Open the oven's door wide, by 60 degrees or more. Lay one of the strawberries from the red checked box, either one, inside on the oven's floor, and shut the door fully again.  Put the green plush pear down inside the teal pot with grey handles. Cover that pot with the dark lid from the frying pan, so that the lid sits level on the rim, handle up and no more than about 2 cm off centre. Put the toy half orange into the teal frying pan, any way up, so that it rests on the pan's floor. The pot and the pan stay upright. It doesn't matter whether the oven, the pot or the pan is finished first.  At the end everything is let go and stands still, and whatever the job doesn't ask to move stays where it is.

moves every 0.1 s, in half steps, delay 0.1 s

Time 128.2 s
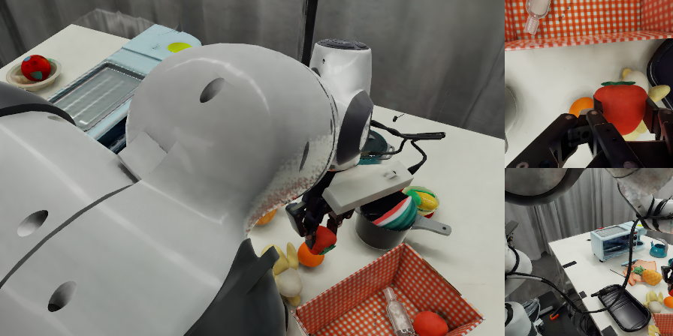C545 R528661366500598482412491454042e477547280

R442494544516496505490
R432494552518494509490
R449494539514496505490
R448494541515496506490e481488499
R444496546520494507490e483488500
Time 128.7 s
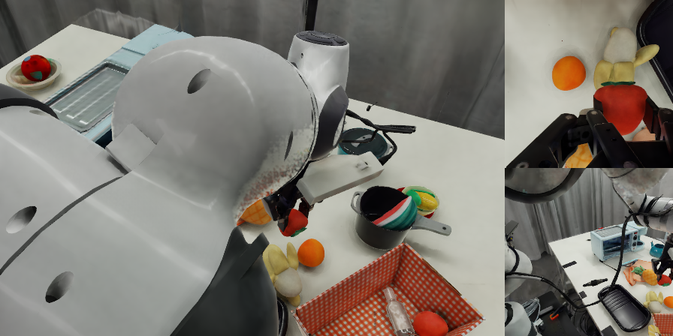C545 R515661376494599491414490450041e476547280

R434496556521494508490
R446494542516494505490
R445494544515494506490
R440494550518494509490
R433496560520494510490
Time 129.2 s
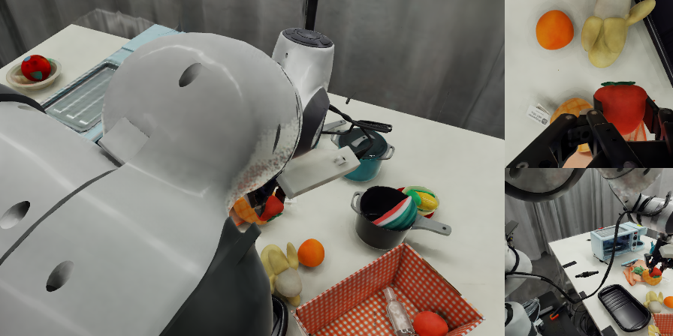C545 R506661384488599500416490446041e475547281

R447498548517496507490
R445500551518496509490
R440502558520496510490
R431502566522494511490
R444502553516496509490
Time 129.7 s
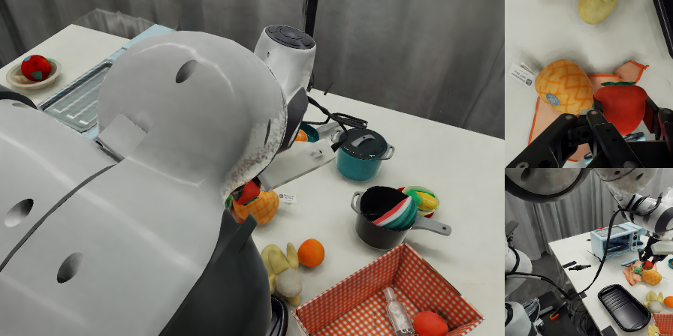C545 R493660394481598510419490442041e475547282

R442502554516496509490
R438502561517496510490
R431500571521496513490
R443502557517496510490
R442500559517496510490e509516519
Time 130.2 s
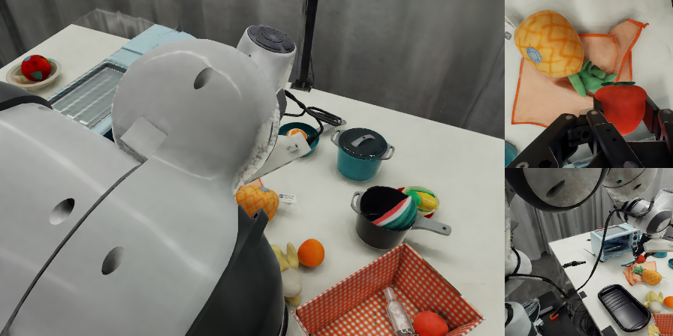C545 R483660403475595517422491439041e477549284

R439500562521496513490e512520521
R431498571522494514490
R446498557517496510490
R443498560521494513490
R440496565524494515490
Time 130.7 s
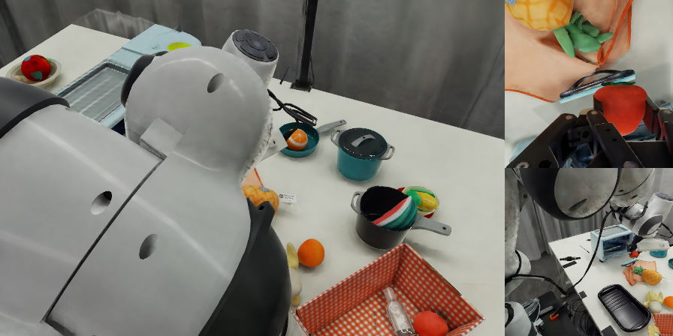C545 R471660412468591525425491435041e479552287

R431496573529492519490
R449498559521494515490
R444504558521496515490
R441508563523496517490
R428510571524494518490
